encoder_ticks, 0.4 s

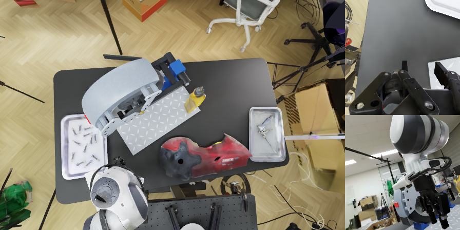R joints 56 12 -18 -148 13 159 102, 359 261 120, -1 0 -100, 97 24 -1, 49. Camera 461 135 904, 15 -15 -98, -13 -98 13
2681,2180,1848,362,2191,3862,3211,49

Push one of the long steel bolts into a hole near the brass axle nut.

2695,2249,1853,511,2187,3781,3230,49
